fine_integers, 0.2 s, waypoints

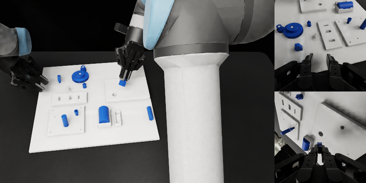R 580 -3 87, -57 34 -75, 32 -75 -58, 8. L 598 287 41, -13 -69 -71, -98 19 0, 30. Camera -119 4 697, 71 -5 -70, -6 -100 1
57984,-296,8693,-24550,-6666,6659,844,59762,28691,4123,15690,-18989,6485,3004

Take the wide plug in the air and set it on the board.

61168,-1630,7388,-27441,-5557,5137,0,59773,28680,4140,15690,-18989,6487,3031
